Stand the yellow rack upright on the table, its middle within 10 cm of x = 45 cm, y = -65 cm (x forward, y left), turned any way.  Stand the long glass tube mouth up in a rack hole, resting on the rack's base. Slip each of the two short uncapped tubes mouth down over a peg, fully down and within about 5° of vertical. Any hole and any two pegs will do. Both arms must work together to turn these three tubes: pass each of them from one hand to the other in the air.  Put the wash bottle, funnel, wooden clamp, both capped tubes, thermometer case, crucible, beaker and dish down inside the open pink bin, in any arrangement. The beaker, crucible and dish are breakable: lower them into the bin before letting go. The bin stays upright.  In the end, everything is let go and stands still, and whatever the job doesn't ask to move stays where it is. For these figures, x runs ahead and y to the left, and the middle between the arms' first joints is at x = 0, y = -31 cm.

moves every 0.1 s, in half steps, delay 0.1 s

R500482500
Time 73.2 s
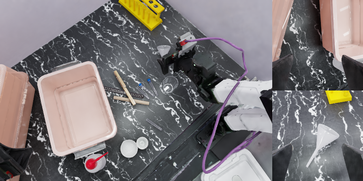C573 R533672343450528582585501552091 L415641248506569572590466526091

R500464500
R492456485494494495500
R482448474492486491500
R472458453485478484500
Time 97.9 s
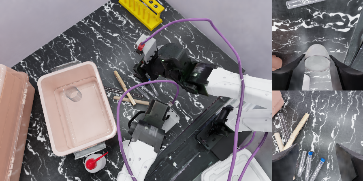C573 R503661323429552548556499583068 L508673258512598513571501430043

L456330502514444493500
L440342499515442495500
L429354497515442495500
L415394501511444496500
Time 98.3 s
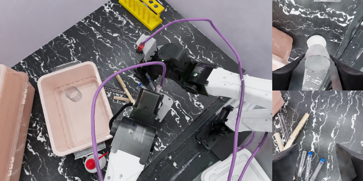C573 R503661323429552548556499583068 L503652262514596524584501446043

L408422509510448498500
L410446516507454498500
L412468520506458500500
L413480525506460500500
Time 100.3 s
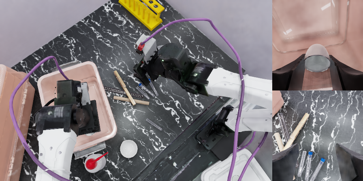C573 R503661323429552548556499583068 L461668267500599515597497522043

L507570504501474508500
L507550511502480510500
L504546514505484510500
L504542517505490510500
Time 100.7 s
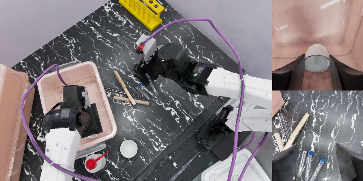C573 R503661323429552548556499583068 L461675265498599513595498531043

L504544511503492508490
L504538511503494508504
L504534511503496505500
L504532511503496505500
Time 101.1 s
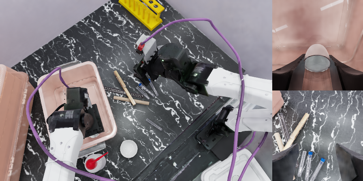C573 R503661323429552548556499583068 L461680266496599513594499533043

L504532511503496505500
L503530508502496507500
L505528507500498506500
L503528508500498506500
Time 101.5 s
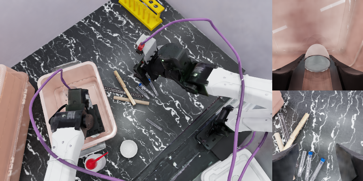C573 R503661323429552548556499583068 L461683266496599514594499533043

L503524505500498506500
L505520504500498506500
L505516504500498506500
L505514504502498507500
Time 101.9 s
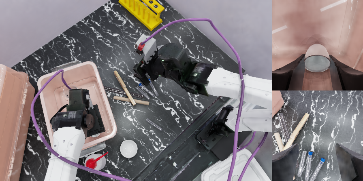C573 R503661323429552548556499583068 L461684266496599514594499533043

L505514504500498506500
L503512503500498506500
L502508504
L500506503
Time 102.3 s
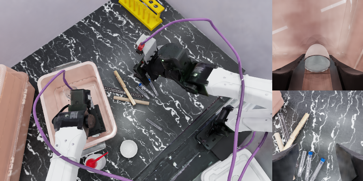C573 R503661323429552548556499583068 L462685267495599514594500533043

L499506502
hold
hold
hold
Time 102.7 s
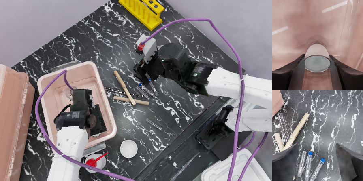C573 R503661323429552548556499583068 L462686267494599515594501534043

hold
hold
R500482500 L501498498500500500515
R500464500 L501498498500500500515
R495456472498496496500 L501498498500500500512
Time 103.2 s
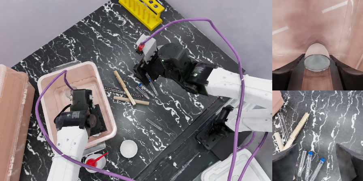C573 R504662322430553548556499583068 L462686267494599515594501534050

R486442446500490494500
R478448424501486496500
R480468412500484494500
R489490414498486490500
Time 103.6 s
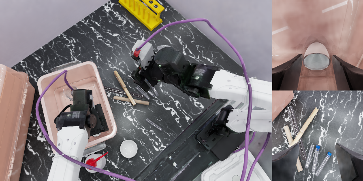C573 R502659314429557542550497587068 L462686267494599514594501534057

R496494446498494493500
R494492445500494494522
R491488440500492497522
R487490420500486497515
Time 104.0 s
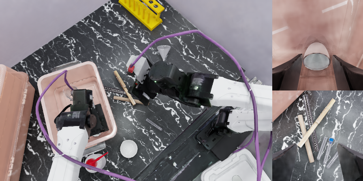C573 R501662301431563535542496591089 L462686267494599514594501534057

R488486440498490499500
R493490444500490500500
R493492441500490500500
R490498423500484500500
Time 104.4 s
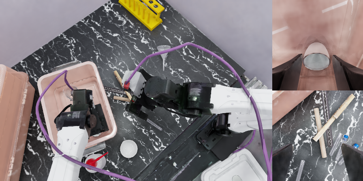C573 R499663291430565529535495594089 L462686267494599514594501534057

R492496438500488500500
R500504442500490500500
R502514442500490500500
R502524423498486499500
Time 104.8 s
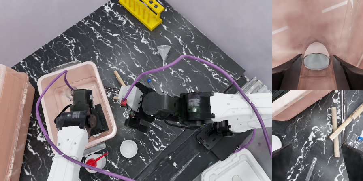C573 R498664280427565522525495597089 L462686267494599514594501534057

R501516440500490500500
R494512442499490504500
R488512440499490507500
R488520421499486504500
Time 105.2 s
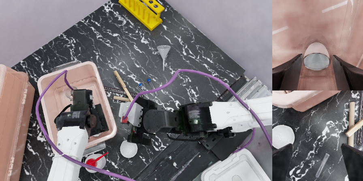C573 R499667269427567515516495599089 L462686267494599514594501534057

R489516438499490504500
R479508448498490506500
R471504457498492506500
R468504451498490506500
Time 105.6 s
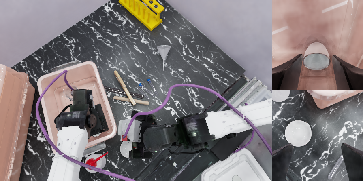C573 R498671259426567508507496600089 L462686267494599514594501534057

R468500449496490505500
R465484457495492509500
R462480468495496512500
R462478473494496513500
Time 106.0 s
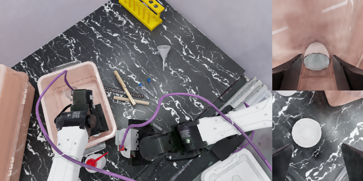C573 R497675254428570504501495600089 L462686267494599514594501534057

R464482474494496513500
R467484477495496512500
R468488476495496512500
R471492475495496509500
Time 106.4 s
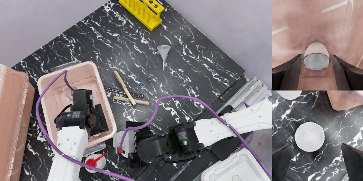C573 R495676252427569503501496600089 L462686267494599514594501534057

R473492477495496509500
R476488482495496509500
R477482483495496509500
R482482484495496509500
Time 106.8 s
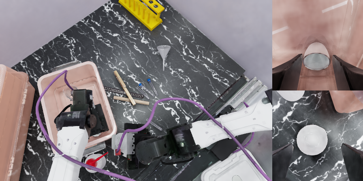C573 R494678251427568502500496600089 L462686267494599514594501534057

R483484486496498507500
R485484487496498507500
R485486487498498506500
R486486488496498505500
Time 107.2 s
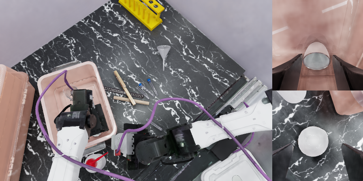C573 R493677250426567501499497600089 L462686267494599514594501534057

R489488491
R490486494
R491488495
R494492498
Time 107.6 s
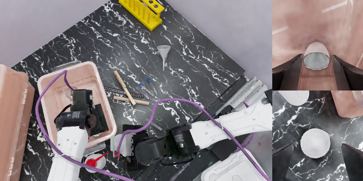C573 R492676249425566500498498600089 L462686267494599514594501534057

hold
hold
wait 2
R500520497500500500492
R498536496500500500492
